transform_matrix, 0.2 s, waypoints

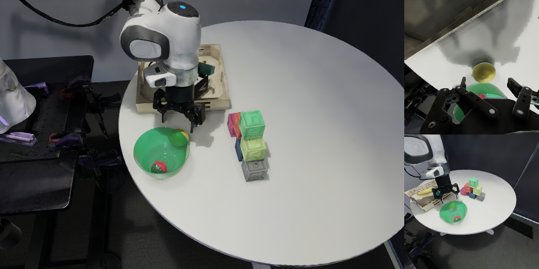R 494 -106 70, -8 -15 -98, 87 -49 0, 88. Camera 503 -663 783, 6 59 -80, 100 -10 1
matrix: 0.485 0.871 -0.083 0.494 0.857 -0.492 -0.153 -0.106 -0.174 0.003 -0.985 0.070; gripper: 0.088

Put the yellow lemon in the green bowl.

matrix: 0.485 0.870 -0.086 0.492 0.857 -0.492 -0.153 -0.106 -0.175 0.001 -0.985 0.069
